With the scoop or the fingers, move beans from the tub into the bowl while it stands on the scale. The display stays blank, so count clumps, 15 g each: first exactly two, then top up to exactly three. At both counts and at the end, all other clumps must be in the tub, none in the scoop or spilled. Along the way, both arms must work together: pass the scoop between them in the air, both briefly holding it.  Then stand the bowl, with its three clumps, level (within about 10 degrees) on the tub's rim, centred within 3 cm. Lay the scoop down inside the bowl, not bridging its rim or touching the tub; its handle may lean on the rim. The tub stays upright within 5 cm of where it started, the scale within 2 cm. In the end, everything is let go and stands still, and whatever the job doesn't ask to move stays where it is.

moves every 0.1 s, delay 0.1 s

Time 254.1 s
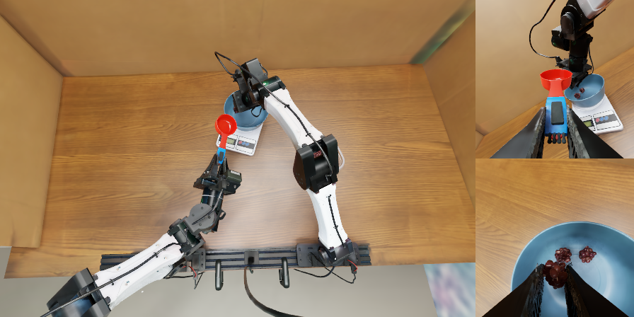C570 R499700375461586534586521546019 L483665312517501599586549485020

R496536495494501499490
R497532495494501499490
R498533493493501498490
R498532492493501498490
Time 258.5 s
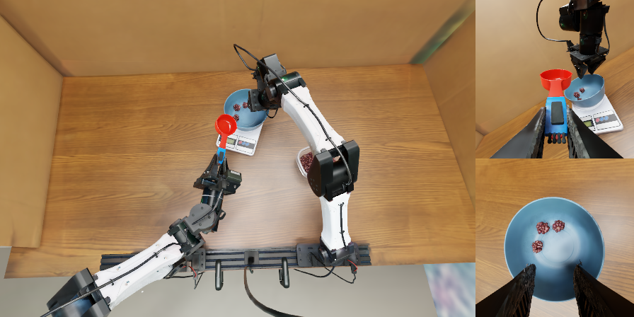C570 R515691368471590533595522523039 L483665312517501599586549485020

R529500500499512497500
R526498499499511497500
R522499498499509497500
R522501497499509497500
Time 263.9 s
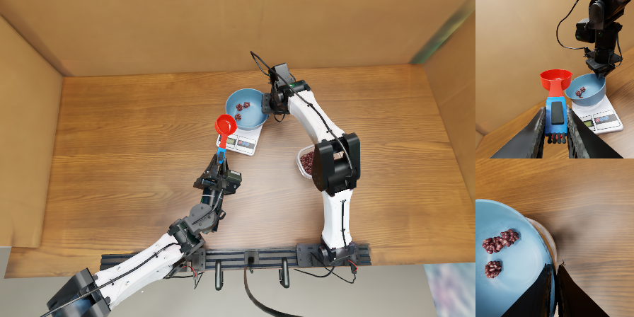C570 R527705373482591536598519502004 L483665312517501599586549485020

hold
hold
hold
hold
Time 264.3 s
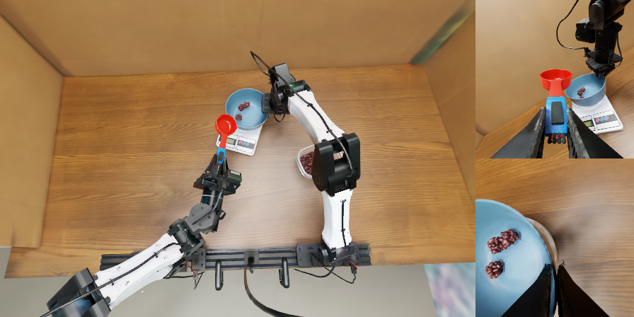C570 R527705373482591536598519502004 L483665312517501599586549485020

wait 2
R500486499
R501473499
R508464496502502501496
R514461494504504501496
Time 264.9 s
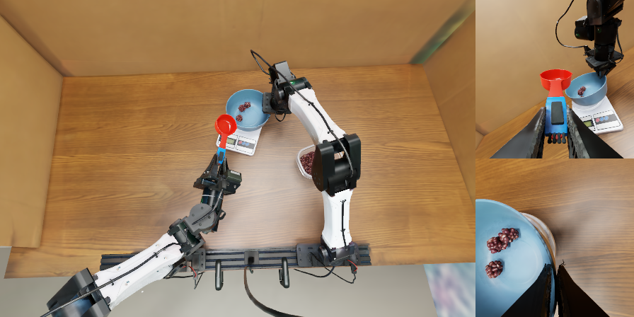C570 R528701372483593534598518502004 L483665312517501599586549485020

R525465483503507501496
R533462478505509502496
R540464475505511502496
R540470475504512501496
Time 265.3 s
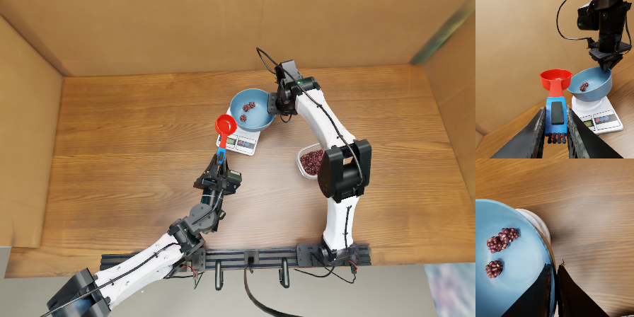C570 R535695366485592535598518496004 L483665312517501599586549485020

R538477472503511501496
R536481471503511501496
R536483469503511501496
R536484468503511501496
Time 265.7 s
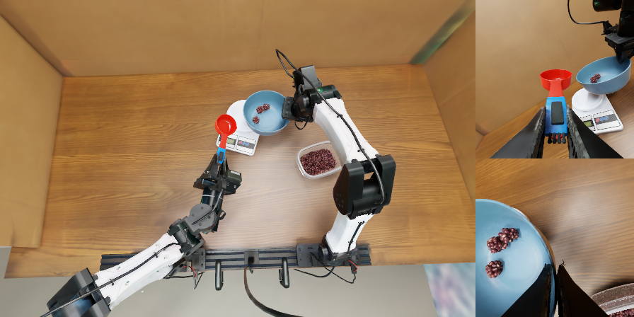C570 R546691356489592537598517486004 L483665312517501599586549485020

R535487467503511501496
R534489466503511501496
R533491466503511501496
R533492465502511501496
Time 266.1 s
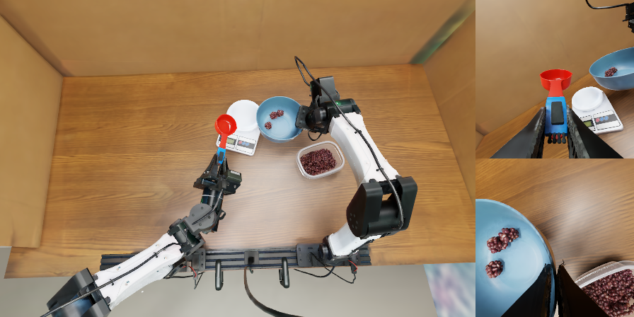C570 R557689346492592538596517477004 L483665312517501599586549485020

R533493465502511501496 L513501500496504499490
R532494465503511500496 L525502499492508498490
R522496475502508500496 L523498499494507496490
R520496478502508500496 L527497498494508494490
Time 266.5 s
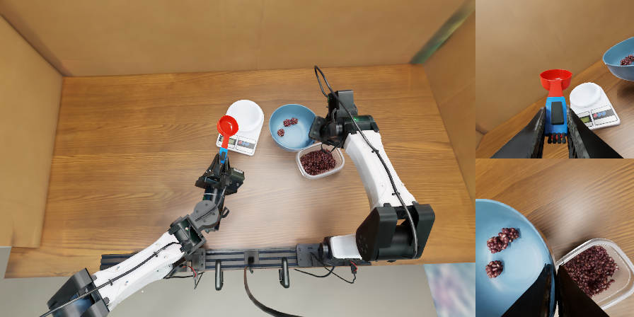C570 R566688336496592540593517468004 L486666312519508598584550480020

R519498478502507501496 L529500497493509494490
R520499476501507501496 L531501497492510494490
R515497482502506501496 L525500497495509494490
R511498484502505501496 L522499497495508495490
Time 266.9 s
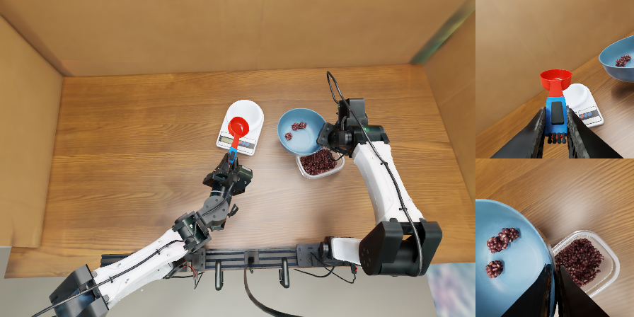C570 R571687331499591540591518462004 L493666313525514596584546472020

R510500483501504501496 L521501496495507496490
R510500484501504501496 L521500496496507496490
R510499486501504501496 L519500496496507496490
R508500486501503501496 L517502497496506497490
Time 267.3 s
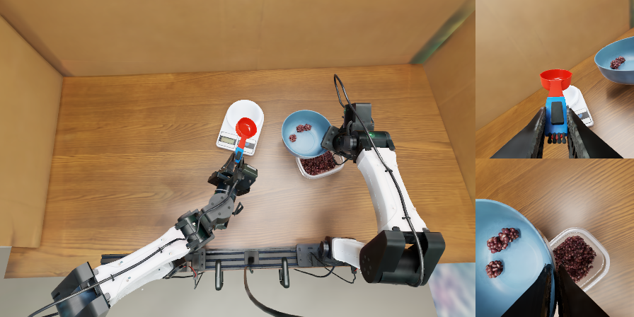C570 R574687328500591541590518460004 L496666312529517594584543466020

R508501486500503501496 L517500497496506497490
R507501485 L517501496496506497490
R507501486500502500496 L516501496497506497490
R504501488 L513501496498505497490
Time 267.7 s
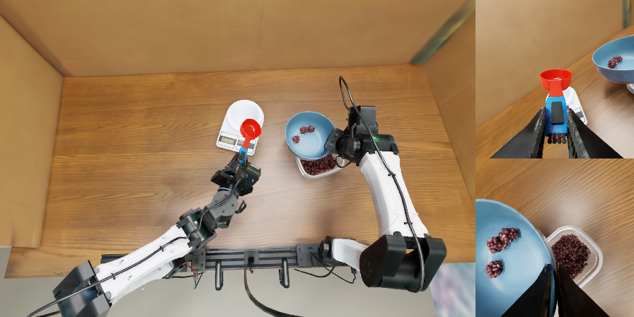C570 R576687326501591541589518457004 L499666312532519593583541463020

R503501491 L511501497498504498490
R502501492 L509500497498503498490
R502501492 L509500497499503498490
R502501492 L508500497499503499490
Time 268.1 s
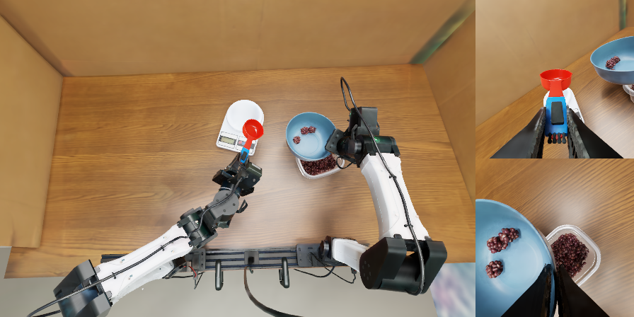C570 R576687326501591541588518457004 L500667312533520592583540462020

R502501492 L508501497499503499490
R501500494 L506499497
R500500497 L504500498
L502500499
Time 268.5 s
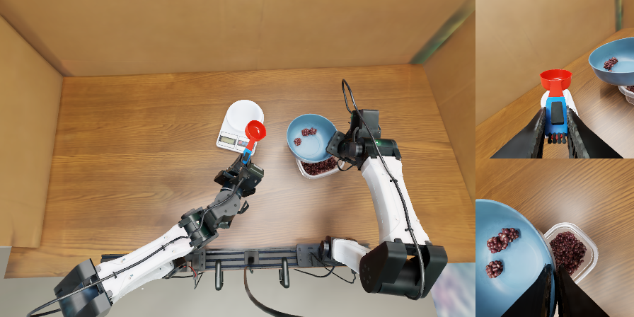C570 R577687324502591541588518457004 L502667312535520591583539459020

hold
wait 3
R510501493
R520502485
R526503480
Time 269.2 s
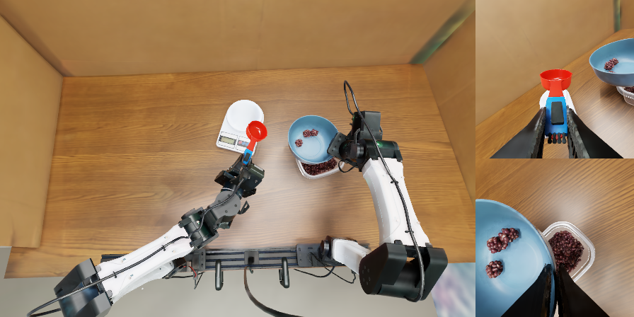C570 R581687321503591540587517454004 L502667312536520591582539459020

R523503480
R513503486500496502496
R508506489500495502496
R505508492501496503496
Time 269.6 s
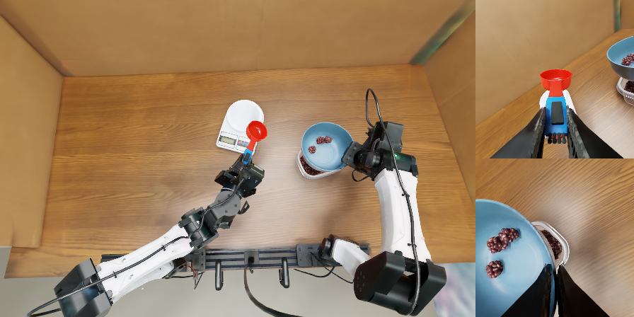C570 R589688315504591541587516453004 L502667312536520591582539459020

R505508493501496502496
R502508498501497502496
R499508501501497502496
R498509501501497502496
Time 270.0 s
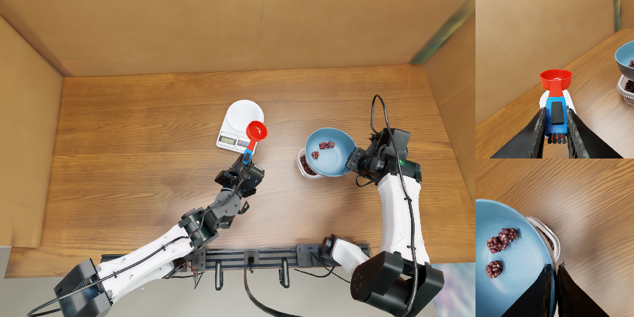C570 R591691313504591540587516454004 L502667312536520591582539459020

R497509502501498502496
R496509502501498502496
R496509503501498503496
R496508502501498503496
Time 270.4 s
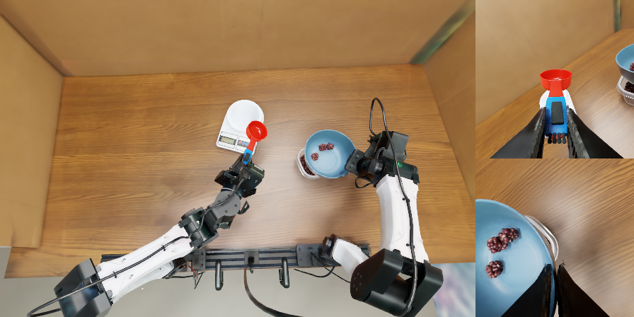C570 R592694312504591541588516455004 L502667312536520591582539459020

R496505503501499503496
R496504503
R496502503
R496502503
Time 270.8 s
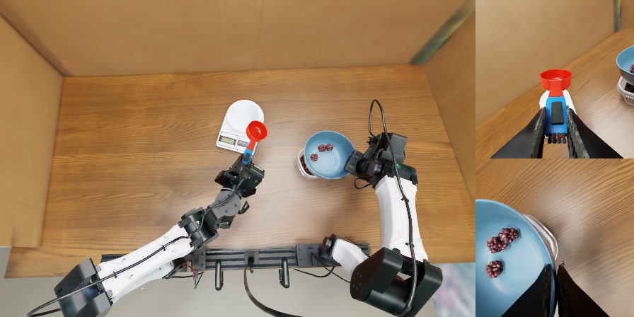C570 R592695312504591541588517455004 L502667312536520591582539459020

R496502503
R496501503
R496502502
R497502502
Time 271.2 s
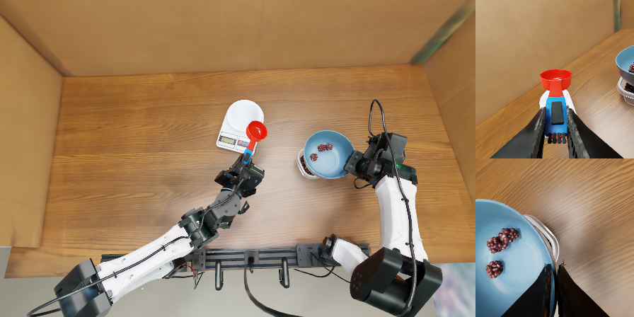C570 R591695313502591542588518456004 L502667312536520591582539459020

R498502501
R499502500
hold
hold
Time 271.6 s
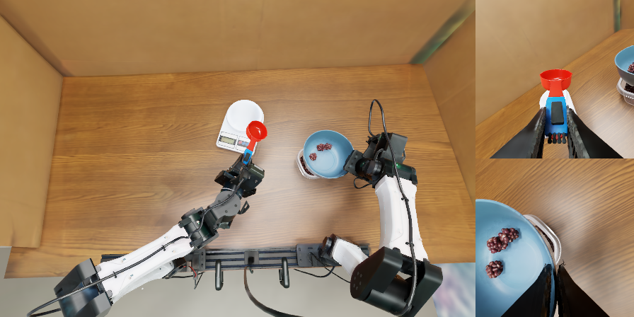C570 R591695313501591542588519456004 L502667312536520591582539459020

hold
hold
R500500500500500500528 L512501500496504499490
R500500500500500500528 L525501499492507498490
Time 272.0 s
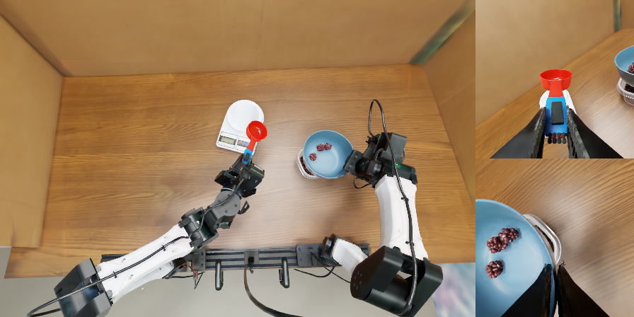C570 R591696313501591542588519456013 L502667312536522591582539458020

R501500500499500499518 L535501498489510496490
L539500497488512494490
R502487496 L540500497487513493490
R502473492 L542501496486513493490
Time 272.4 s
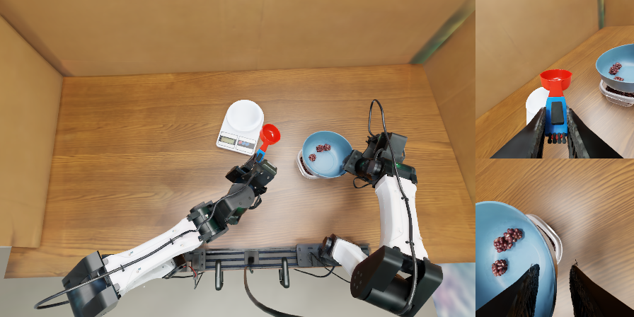C570 R590696312499592540587520456030 L514668312546532583577533445020

R502458492 L542502495486513493490
R504447495506500496500 L542502494486513493490
R499454486506499496500 L542502494486513493490
R494464479505499496500 L541502494486513494490
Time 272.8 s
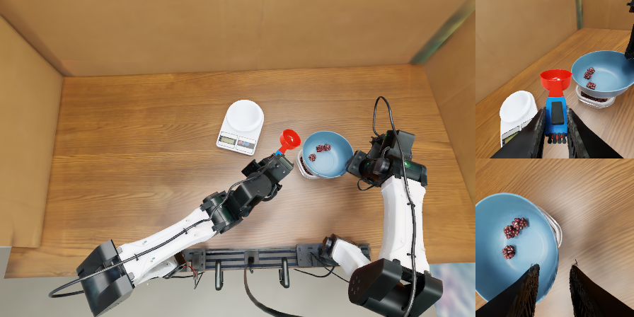C570 R589685307499593538587519454030 L527669311557540572570521432020

R495477484504499497500 L529501495489510495490
R499483495505499497500 L526501495490509495490
R501490500503499498500 L524501496490509496490
R501492500502499498500 L524502497490508496490
